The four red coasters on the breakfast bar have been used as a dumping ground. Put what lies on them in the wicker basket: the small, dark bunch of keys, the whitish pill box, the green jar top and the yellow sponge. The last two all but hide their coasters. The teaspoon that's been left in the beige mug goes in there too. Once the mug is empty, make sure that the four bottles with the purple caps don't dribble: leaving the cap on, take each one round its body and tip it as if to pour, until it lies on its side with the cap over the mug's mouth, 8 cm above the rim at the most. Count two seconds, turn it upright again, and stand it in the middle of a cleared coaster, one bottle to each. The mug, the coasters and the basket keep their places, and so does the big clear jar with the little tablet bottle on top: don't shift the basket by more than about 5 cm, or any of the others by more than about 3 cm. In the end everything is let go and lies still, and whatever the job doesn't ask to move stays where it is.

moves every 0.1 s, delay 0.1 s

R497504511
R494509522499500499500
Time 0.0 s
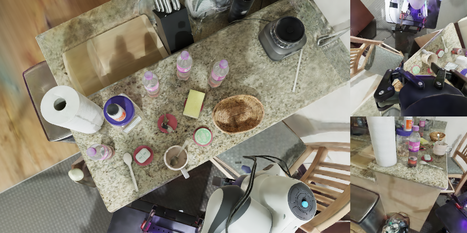C581 R543713228479598499405480524086e492646129

R491514535498501498500
R489516545498501497500
R489516549498502497500
R490515551498502497500
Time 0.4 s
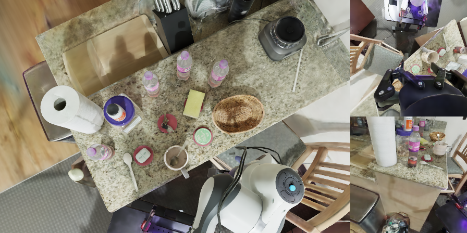C581 R541716234480598497405482523086e492647133

R491514552499502497500
R492514552499502497500
R495508539
R495508540499502498500
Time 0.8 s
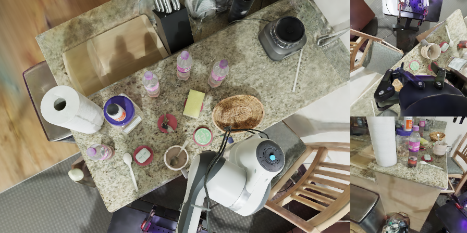C581 R537723248484599495404486524086e494648144

R494509542500502497500
R492511548500502497500
R493508539500502498500
R492510540500502497500
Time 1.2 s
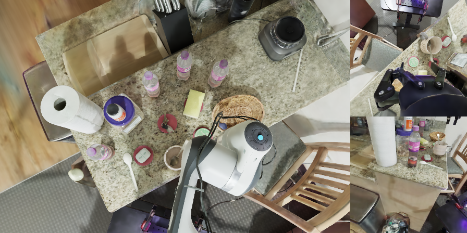C581 R534726258487599494404488525086e495651152

R493511542501502497500
R491513547501502496500
R493510537501502497500
R493512539501502496500
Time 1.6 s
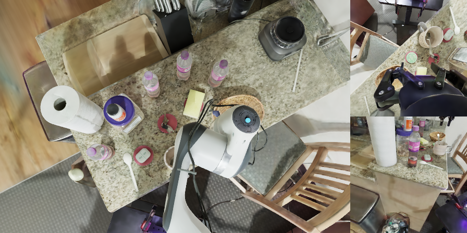C581 R531731268489599494404491525086e495654160

R493513541501502496500
R492515546502502495500
R495511537501502496500
R495512538501502495500
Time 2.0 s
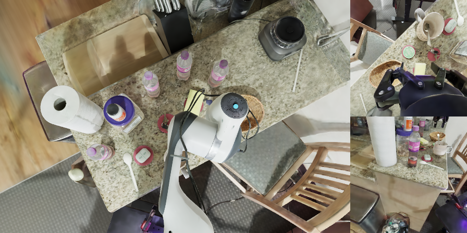C581 R527735278491600496404493526086e495657168

R495513541502502495500
R494514546502502494500
R496511537502501495500
R496514538501501495500
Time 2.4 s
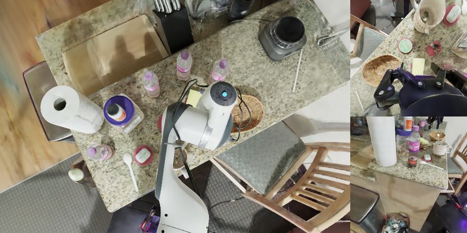C581 R524740288494600497404495527086e495662175

R496516541502502495500
R496518544502502495500
R498513536502502496500
R499517530501501497500
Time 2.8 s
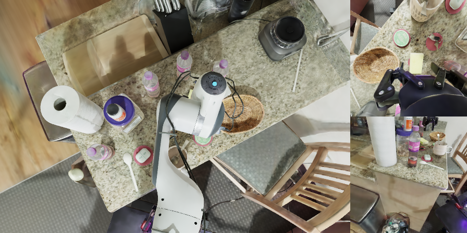C581 R522745298497600498404497528086e495668182

R501517525501501497500
R501517522501501497500
R501516520501501497500
R501511517501501498500
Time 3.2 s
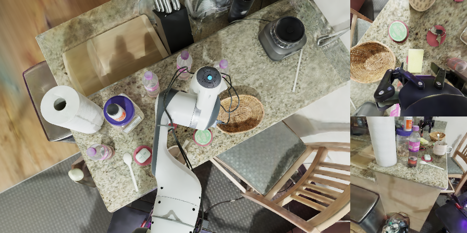C581 R521751303498600498404498528086e495673187

R501509513
R502507510
R501507508
R501507508
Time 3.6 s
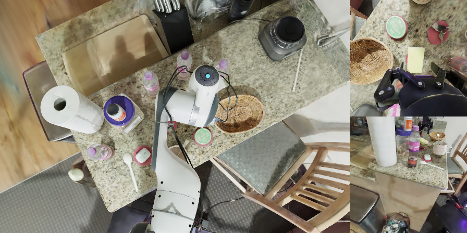C581 R521755306498600498404499528086e495676190

R501507507
R500508507
R500505506
R500503505
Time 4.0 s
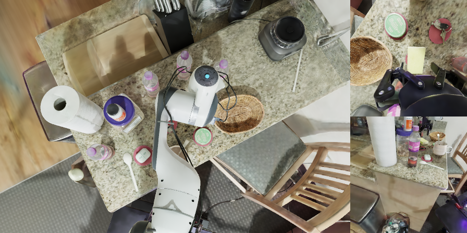C581 R521757306498600499404499528086e495677191

R500500505
R500499504
R501499504
R501499504
R500499504
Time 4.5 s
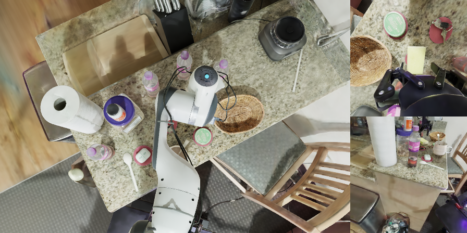C581 R521758307499600499404499528086e495677191

R501499503
R501499502
hold
hold
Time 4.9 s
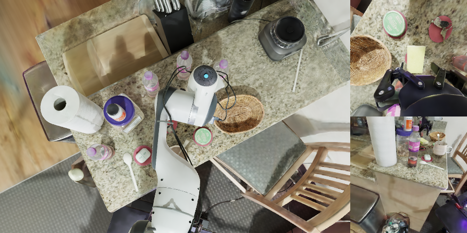C581 R521758308499600499404499529086e495677191

hold
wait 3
R500509500
R500517501
R500518501
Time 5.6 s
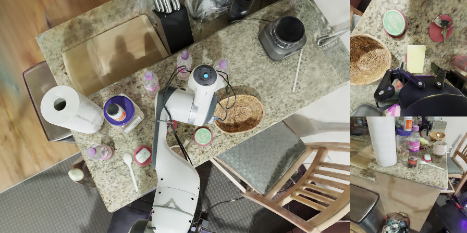C581 R521759308499600499404500529086e495678191

R500520501
R500519500
R499517499
R499514498
